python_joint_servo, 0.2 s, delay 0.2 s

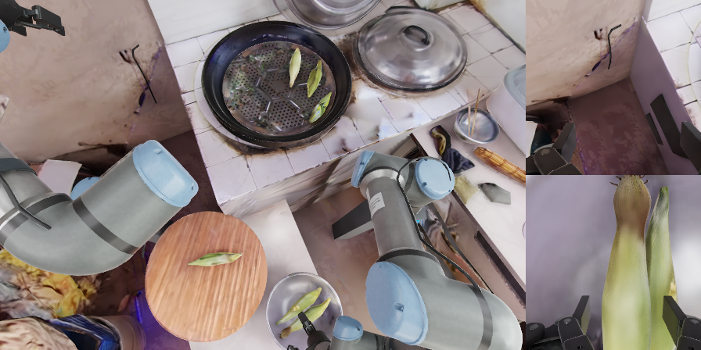R joints 72 -146 -106 -37 74 45, -399 -129 82, 39 17 -91, 79 45 42, 65. L joints -46 -53 -111 -84 70 41, 373 525 748, 50 0 -87, -3 -100 -2, 88. Camera -230 20 1221, 36 -2 -93, -7 -100 0
right.servo_j([1.259, -2.546, -1.842, -0.654, 1.288, 0.785])
right.gripper.move(0.065)
left.servo_j([-0.803, -0.918, -1.931, -1.469, 1.223, 0.714])
left.gripper.move(0.088)

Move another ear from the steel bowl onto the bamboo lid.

right.servo_j([1.254, -2.566, -1.841, -0.636, 1.285, 0.781])
right.gripper.move(0.060)
